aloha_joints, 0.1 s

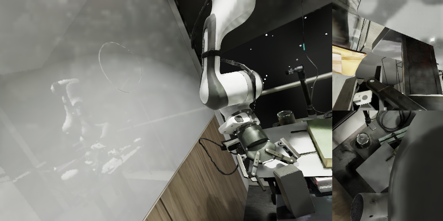R joints -8 20 22 -148 55 136 -158, 302 215 70, -35 60 -72, -86 -52 -1, 87. Camera 214 601 445, 63 -75 -18, -74 -52 -43
[-0.148, 0.344, 0.387, -2.583, 0.954, 2.377, -2.751, 0.99]

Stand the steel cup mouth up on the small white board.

[-0.201, 0.007, 0.369, -2.707, 0.782, 2.343, -2.481, 1.00]
